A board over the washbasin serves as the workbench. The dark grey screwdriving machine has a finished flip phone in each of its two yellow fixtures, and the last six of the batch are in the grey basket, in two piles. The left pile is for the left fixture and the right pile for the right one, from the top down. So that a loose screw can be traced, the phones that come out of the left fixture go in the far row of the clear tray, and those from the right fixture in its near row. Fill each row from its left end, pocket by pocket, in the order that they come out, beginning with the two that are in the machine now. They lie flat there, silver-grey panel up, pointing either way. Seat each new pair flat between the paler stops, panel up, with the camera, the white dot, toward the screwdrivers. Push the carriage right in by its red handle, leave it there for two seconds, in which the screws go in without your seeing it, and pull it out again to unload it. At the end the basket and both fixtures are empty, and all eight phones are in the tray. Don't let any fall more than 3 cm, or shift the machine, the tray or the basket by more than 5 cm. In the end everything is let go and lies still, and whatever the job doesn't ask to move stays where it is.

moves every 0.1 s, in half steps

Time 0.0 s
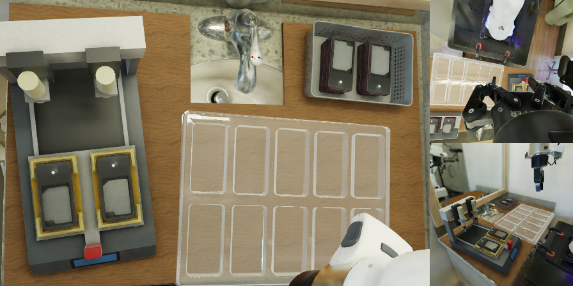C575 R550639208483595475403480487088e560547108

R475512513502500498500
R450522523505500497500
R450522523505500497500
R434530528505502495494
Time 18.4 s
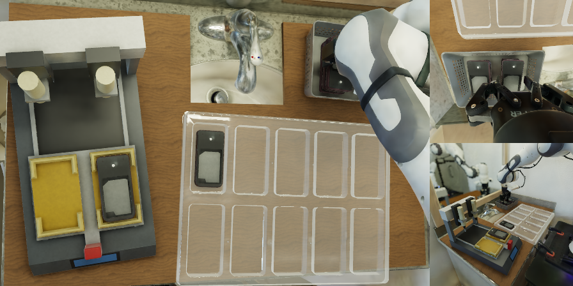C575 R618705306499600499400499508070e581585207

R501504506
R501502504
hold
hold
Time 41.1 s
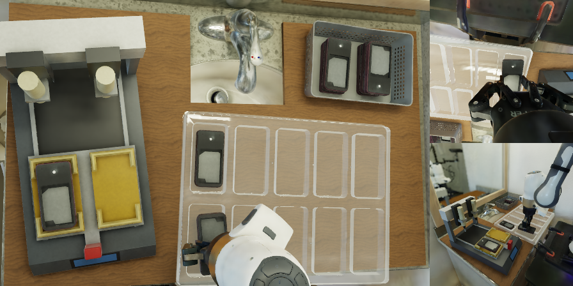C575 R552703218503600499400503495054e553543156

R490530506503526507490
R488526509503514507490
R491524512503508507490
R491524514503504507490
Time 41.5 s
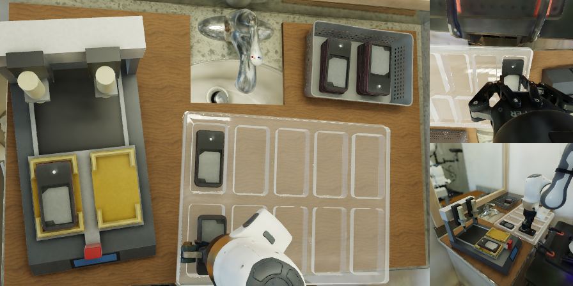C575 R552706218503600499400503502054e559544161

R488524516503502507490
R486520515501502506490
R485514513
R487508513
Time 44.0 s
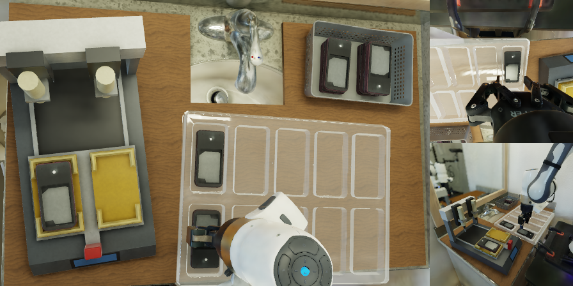C575 R554699226498600500400498506069e554543156

R574426552501494494500
R573462549
R575490550
R575504550495498505500
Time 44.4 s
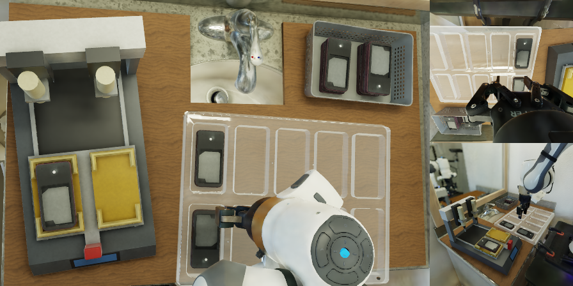C575 R565690235503600503400503504069e551542153

R571512555494500507500
R566516560494502509500
R560516559492502506500
R560516563492504506500
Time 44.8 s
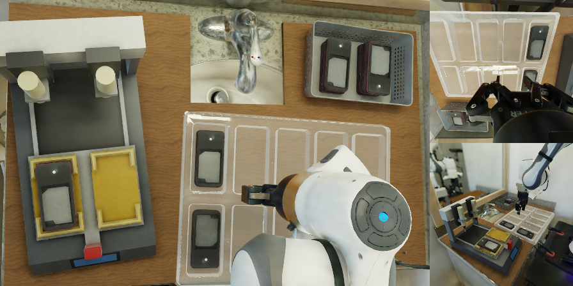C575 R576691244503600503400503504069e562544160

R563516566494504507500
R561514563494502507500
R563514564494502507500
R565514564495502505500
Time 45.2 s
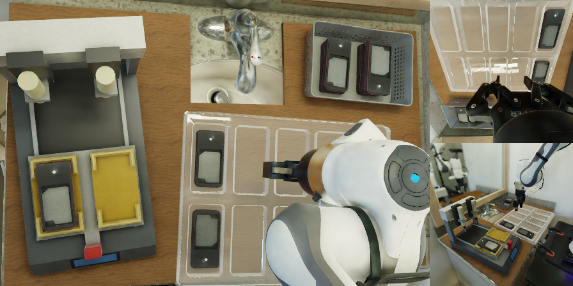C575 R584692252502600502400502505069e572547165

R564514562495502505500
R565514564495502505500
R565516566493502505500
R561514563493500505500
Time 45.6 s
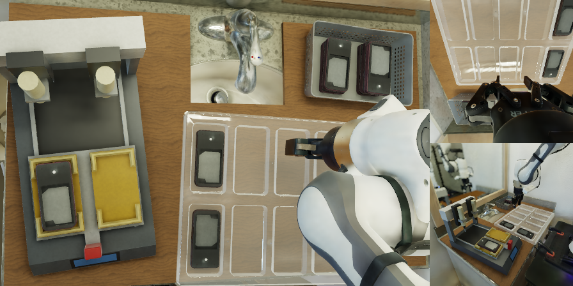C575 R596692262501600502400501506069e582552171

R563516566495500503500
R563516568495500503500
R561516565495500503500
R563514568495498503500
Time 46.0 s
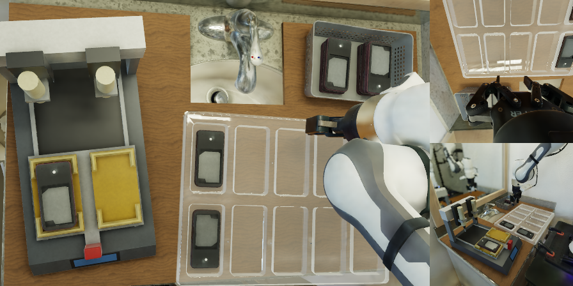C575 R606693272502600502400501508069e589558177

R564514570495498503500
R563514566495496503500
R564516568493496505500
R566516569493496505500
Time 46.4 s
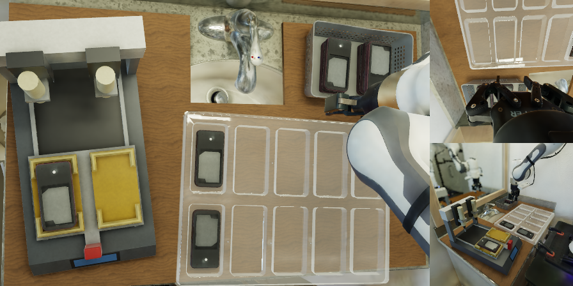C575 R615694281502600502400501509069e594564182

R564516568495496505500e527564553
R566516570495494503500e525568553
R566516570495494503500
R558514569497496505500
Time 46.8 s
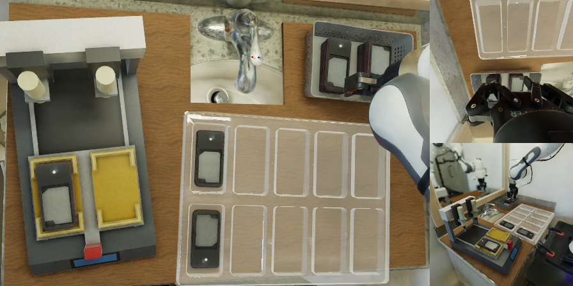C575 R625695290503600501400502509069e597571188

R557514564497496505500
R553514557496496507500
R546514550496496507500
R537514543496496507500
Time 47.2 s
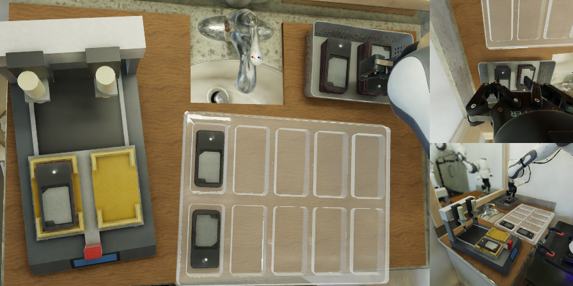C575 R634695299502600501400502510069e600580193

R529514535497496505500
R520512529497496505500
R515510522497496505500
R514508518495496505500
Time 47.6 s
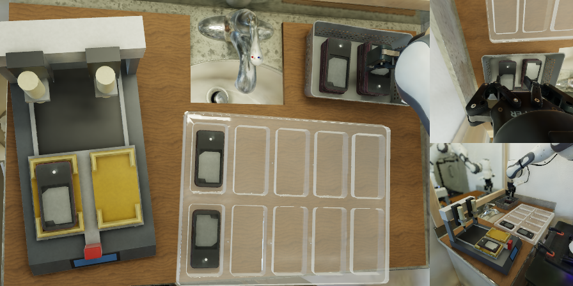C575 R637696303502600501401502510069e601586196

R515506514495496505500
R513506513497496505500
R513506513497496505500
R508508508497494505500
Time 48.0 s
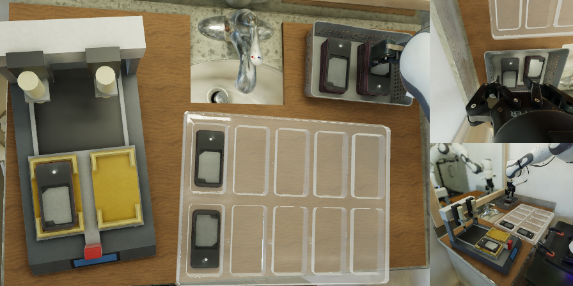C575 R640696306502600501401502510069e601589198

R505508503497494505500
R502508500497494505500
R499506496497496505500
R499504494497496505500
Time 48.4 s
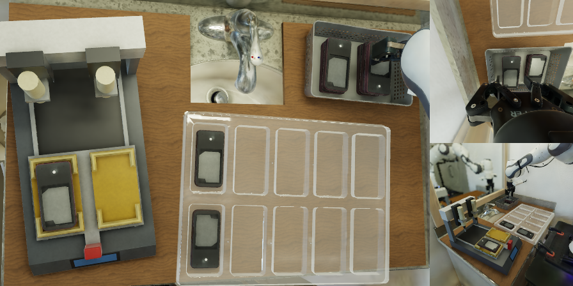C575 R640697306502600501400502510069e602590199

R497504493497496505500
R497504495497496505500
R496504499
R496502501
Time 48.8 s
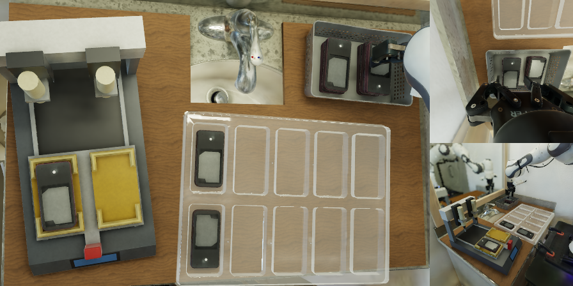C575 R640697306501600500400501508069e602591199

hold
hold
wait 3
R500512498
R498522500
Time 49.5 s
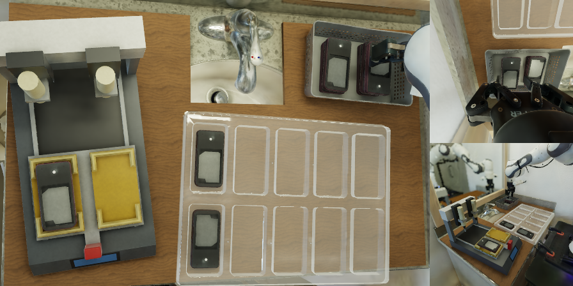C575 R640697306500600500400500508069e602592199

R498530500500498500500
R497532503
R499524506
R502520509
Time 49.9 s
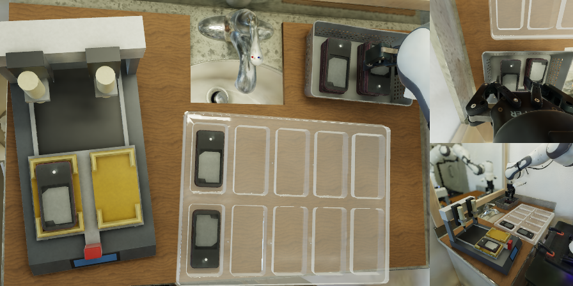C575 R639702305499600498400499507069e602593200

R504518509
R506518510505498497500
R506522510505498497500
R506518510505498497500
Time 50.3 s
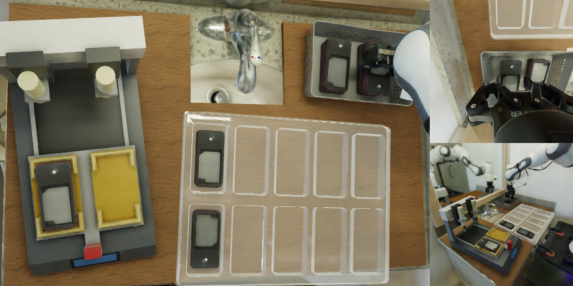C575 R639704305498600498400498507069e602595200

R506512510
R506508512505498497500
R508504512505498495500
R506502510505500495500
